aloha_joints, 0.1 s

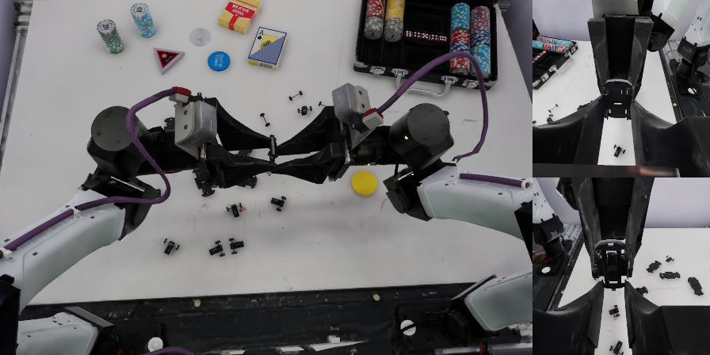R joints 27 91 33 71 -63 12, 244 -8 210, -2 99 11, 100 2 -1, 27. L joints -28 82 36 54 61 -8, 244 10 234, 2 -100 6, -100 -2 1, 28. Camera -24 28 803, 37 -2 -93, -7 -100 0
[-0.482, 1.427, 0.630, 0.934, 1.063, -0.135, 0.34, 0.463, 1.582, 0.568, 1.245, -1.107, 0.209, 0.33]

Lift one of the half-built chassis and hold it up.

[-0.482, 1.427, 0.630, 0.934, 1.063, -0.135, 0.00, 0.463, 1.582, 0.568, 1.245, -1.107, 0.209, 0.22]
